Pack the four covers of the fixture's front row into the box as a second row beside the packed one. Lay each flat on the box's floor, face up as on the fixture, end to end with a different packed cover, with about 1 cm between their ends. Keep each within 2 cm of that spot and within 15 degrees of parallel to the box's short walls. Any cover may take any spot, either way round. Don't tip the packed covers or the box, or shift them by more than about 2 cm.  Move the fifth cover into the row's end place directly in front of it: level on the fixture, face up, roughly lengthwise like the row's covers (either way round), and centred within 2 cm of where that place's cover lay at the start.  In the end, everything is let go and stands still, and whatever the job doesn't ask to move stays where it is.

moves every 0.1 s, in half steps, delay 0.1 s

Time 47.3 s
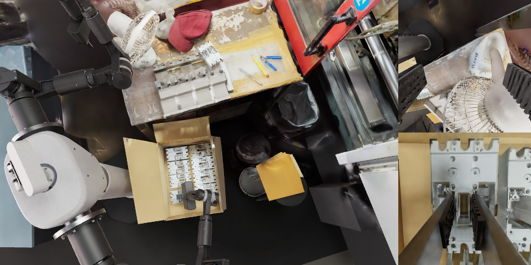C579 R476900237467594496485499599018e506799161 L383766407500600499519501598080e417763375

R502506508
R502504511
R501504506
R501504502
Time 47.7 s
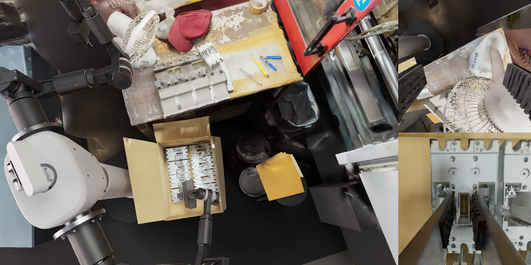C579 R476901238467594496485499599018e506799162 L383766407500600499519501598080e417763375

R500502500500500500514
R500498500500500500511
R500482500500500500505
R500468500
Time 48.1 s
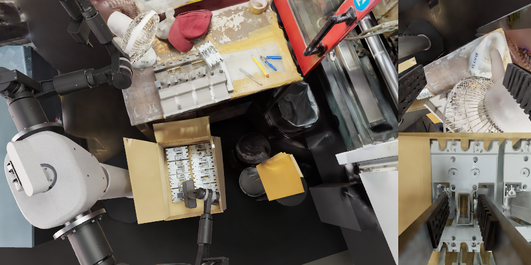C579 R475900238467594496485499599029e506799162 L383766407500600499519501598080e417763375

R502442499500500500540
R503422501500500500540
R505408501502500499535
R505400501502500499515
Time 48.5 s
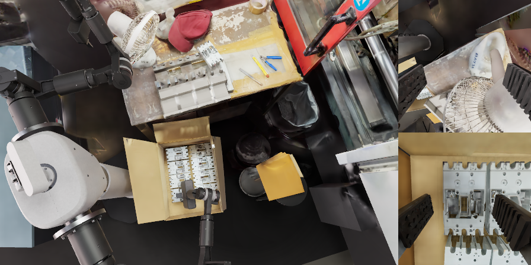C579 R475885238466594496485499599076e510793160 L383766407500600499519501598080e417763375

R505396501
R505396501
R505396501
R505396501
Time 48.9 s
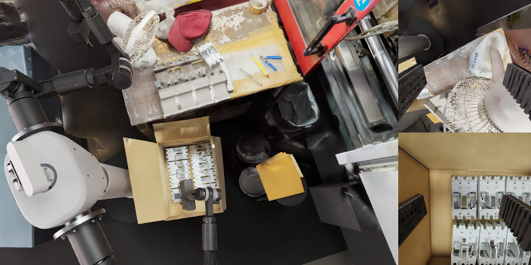C579 R475864238466594496485499599079e514783158 L383766407500600499519501598080e417763375

R507396503
R507396503
R507406503
R507414503
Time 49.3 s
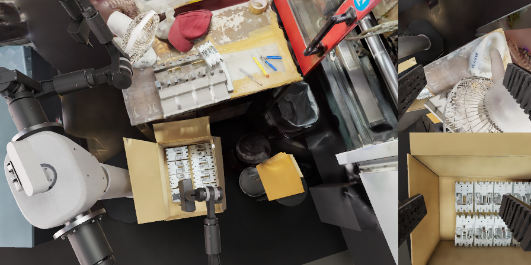C579 R475843238466594496485499599079e518774158 L383766407500600499519501598080e417763375

R504450502e512462504
R504484502e507478503
hold
hold
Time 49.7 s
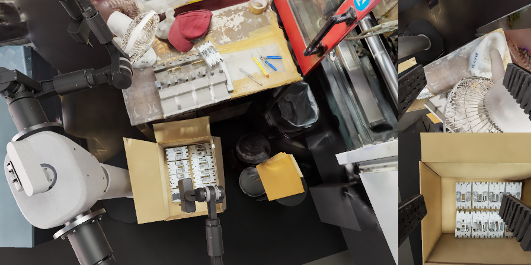C579 R476836239467594497485498599079e520769158 L383766407500600499519501598080e417763375

hold
L501498502e500500500
L503492510504504500500e500496500
L508484521510506501500e501494502
L516474530515508502500e501490502
L521464539518512503500e501484502
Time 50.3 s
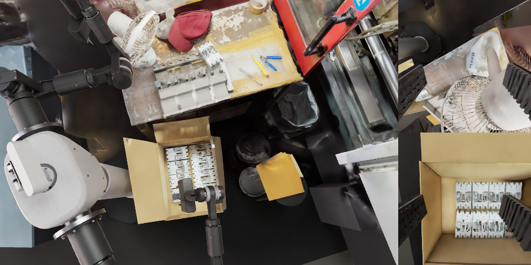C579 R476836239467594497485498599079e520769158 L385763411500600506523495597080e417761375

L527454545521514504500e502480503
L534446549525516503500e502476503
L545436552530518503500e502474503
L554426552530520503500e502470503
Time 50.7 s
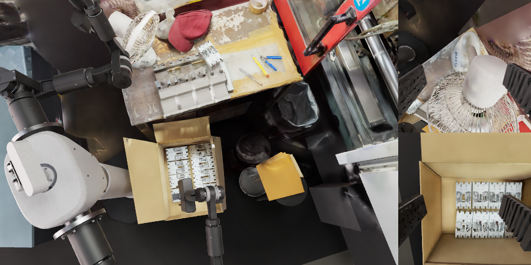C579 R476836239467594497485498599079e520769158 L393753422499597524534478591080e418757376

L562418549530524503500e500466504
L573412545532524502500e500464504
L584406539532524502500e500464504
L592406529532526502500e500462504
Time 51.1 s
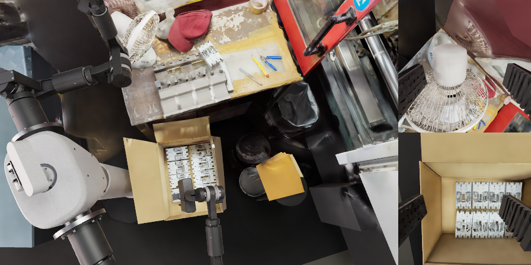C579 R476836239467594497485498599079e520769158 L408735432504589545550459576080e418750376

L597406519529526501500e499460503
L605410507526526501500e499458503
L610416497522526501500e498458501
L610424486520526502500e498456501
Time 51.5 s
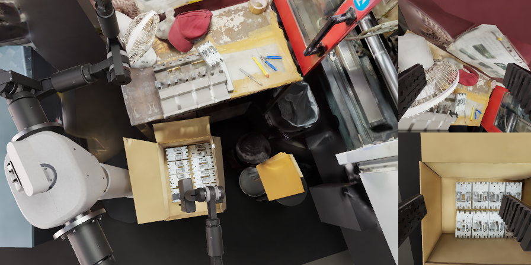C579 R476836239467594497485498599079e520769158 L431717435515579559564447556080e418742377

L611434476515526502500e496458500
L609448468511524503500e497458499
L601460463508522502500e496458498
L595472457504520502500e496460498
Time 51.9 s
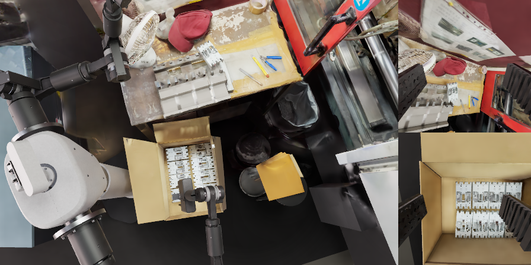C579 R476836239467594497485498599079e520769158 L455706428526574562573443538080e417734377

L588484457500518504500e493458497
L578492456496514505500e493460497
L569502456493510504500e492462495
L559508458493508504500e494466494
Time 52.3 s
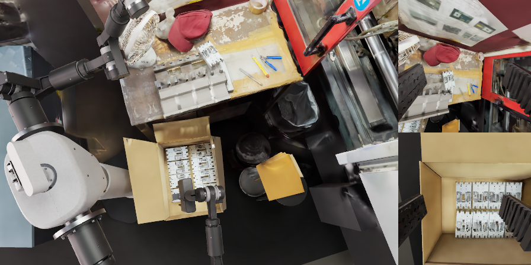C579 R476836239467594497485498599079e520769158 L473705419531577556578446531080e416727376

L551512460490506503500e494468494
L542516465488504503500e492468495
L535516470488502503500e493472497
L529516474489502504500e495474496
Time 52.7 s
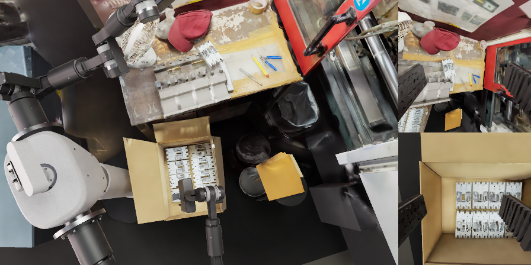C579 R476836239467594497485498599079e520769158 L483709410531582548581450532080e415721375

L519514477490500503500e495478496
L514512480491498501500e496484498
L512510486491498501500e496486498
L508506490494498501500e498488497
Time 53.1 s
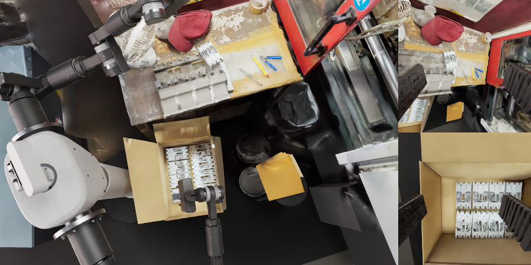C579 R476836239467594497485498599079e520769158 L487712406530586542581454536080e414717374

L504502495e499494498
Le500498500
hold
hold
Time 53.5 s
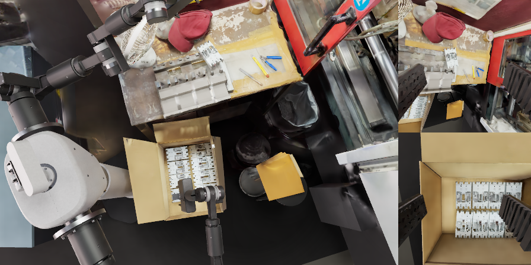C579 R476836239467594497485498599079e520769158 L488713406529586541581455537080e413716374

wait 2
Le499500503
L506498499501502497500e499500505
L515494498502504496500e497500507
L522494498505506492500e494496510
L528496497507508491500e493498516
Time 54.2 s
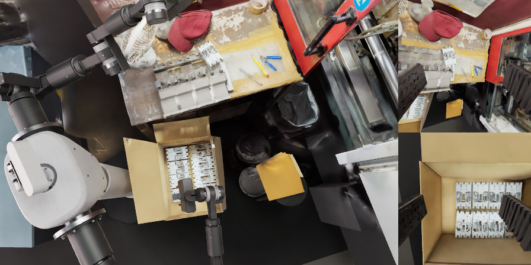C579 R476836239467594497485498599079e520769158 L491711405534584542580451534080e413715375

L534498494507508491500e491496517
L540504493506510494500e490494515
L545512489506512494500e488494519
L546522487506510494500e487496522
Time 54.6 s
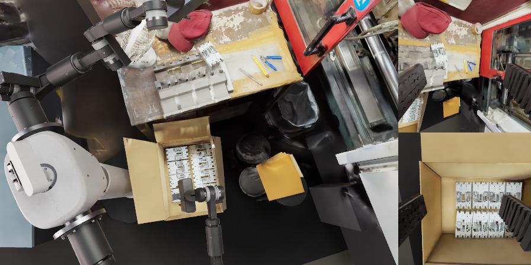C579 R476836239467594497485498599079e520769158 L500712402543581541580445525080e411714378

L546536487505510497500e488500523
L547554488503512498500e488502523
L545570489500510500500e488502526
L541588494498508504500e488502523
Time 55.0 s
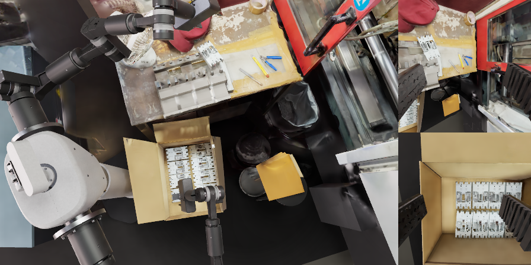C579 R476836239467594497485498599079e520769158 L511722397548579538580443517080e408714383

L534602498494506506500e489502521
L528616504491504508500e490506522
L520628514489500509500e492508521
L509638523487496510500e492508521
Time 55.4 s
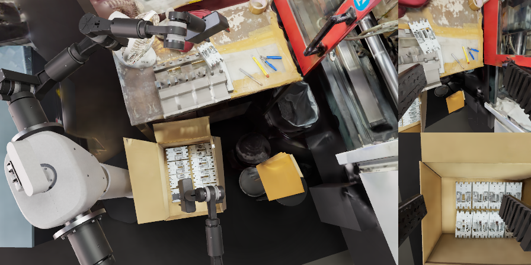C579 R476836239467594497485498599079e520769158 L518745395547583530583447517080e406715387

L498644532486492511500e492510521
L490644541484488512500e493512520
L481640546483486510500e495514519
L476632549485482509500e493514520
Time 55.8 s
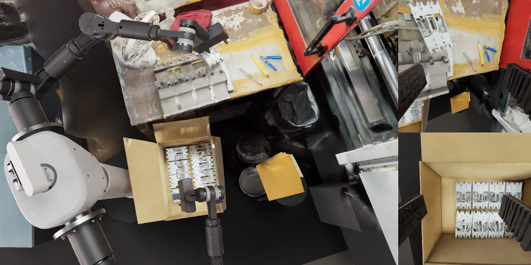C579 R476836239467594497485498599079e520769158 L517774401539589521585456529080e405717391

L469624553485482509500e495514519
L465612551485482506500e494514517
L465598551487480505500e492512519
L466584548490482506500e497512514
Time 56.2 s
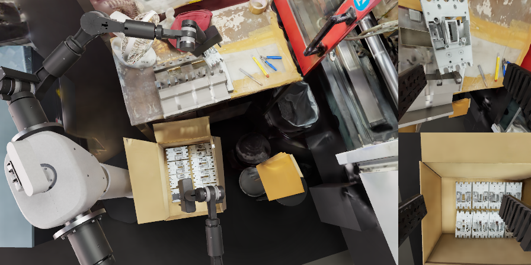C579 R476836239467594497485498599079e520769158 L511797410533593515582464545080e404719395

L472566540493486504500e497510511
L478548529495488503500e496506509
L485528518497492502500e497504507
L492512507e498502504
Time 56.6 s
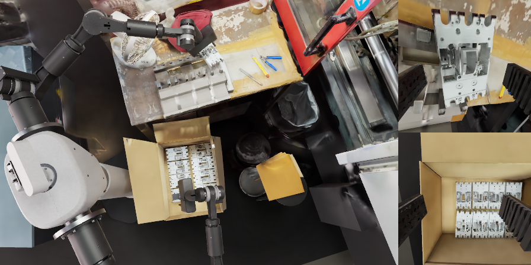C579 R476836239467594497485498599079e520769158 L507807416530594514578467553080e403721396

L497506502
L498504501
hold
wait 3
L502508499499504498486
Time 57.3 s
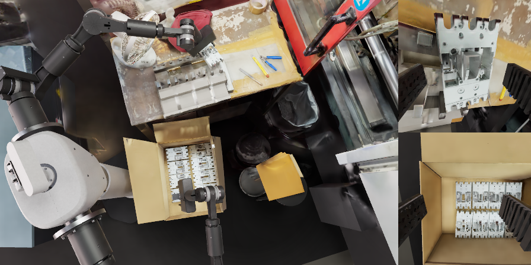C579 R476836239467594497485498599079e520769158 L507808416530594514578468553080e403721397

L503512498499506498486
L502512499497504499494
L502510499
L502510499
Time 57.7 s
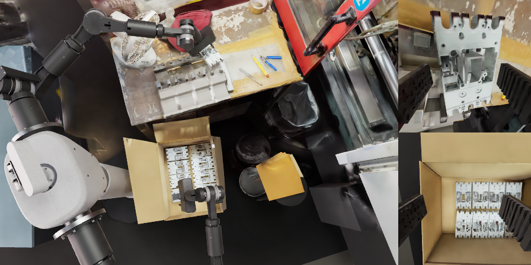C579 R476836239467594497485498599079e520769158 L507810416531594512579468551067e403723397

L501512497
L499508498
L500506500
L500506500
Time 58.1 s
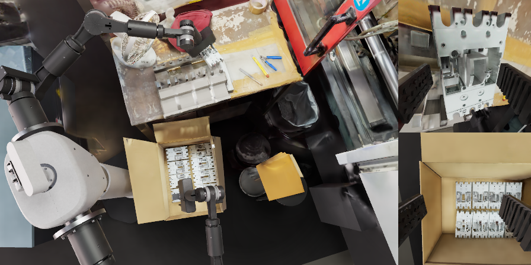C579 R476836239467594497485498599079e520769158 L507812416531594512579468551067e403724398

L500508500
L500508500
L500508500
L499506498
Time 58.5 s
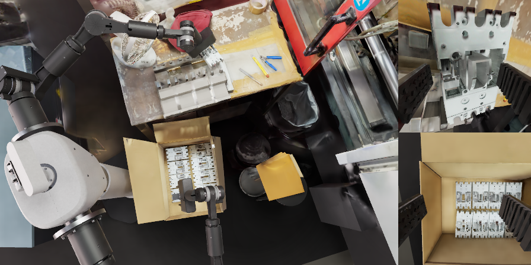C579 R476836239467594497485498599079e520769158 L507813416531594512579468551067e403724398

L499504498
L500504500
L502504499
L502506499
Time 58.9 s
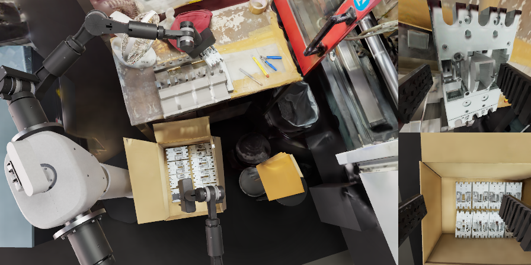C579 R476836239467594497485498599079e520769158 L507814416531594512579468551067e403725398

L500506500
L500506500
hold
L500504500500500500460
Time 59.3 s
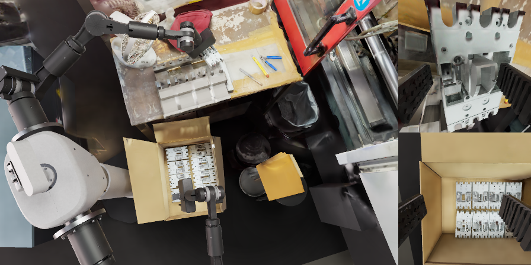C579 R476836239467594497485498599079e520769158 L507815416531594512579468552067e403725398

L500504500500500500460
L499504498500500500460
L499504498500500500460
L500500500500500500460
